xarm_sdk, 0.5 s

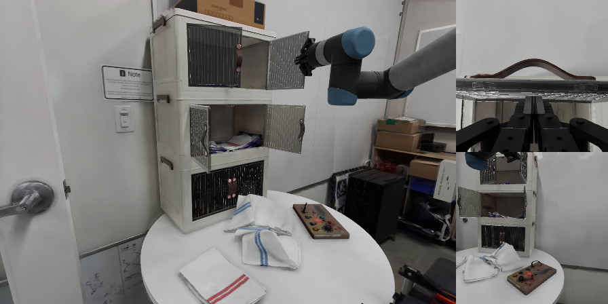R 709 -218 680, 93 -36 0, 0 -1 -100, 1. Camera 130 501 538, 80 -55 -23, -57 -82 1
arm.set_servo_cartesian([708.9, -217.6, 679.8, -89.9, -0.3, -111.2])
arm.set_gripper_position(10)

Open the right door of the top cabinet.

arm.set_servo_cartesian([708.8, -229.6, 679.8, -90.0, -0.2, -111.0])
arm.set_gripper_position(0)
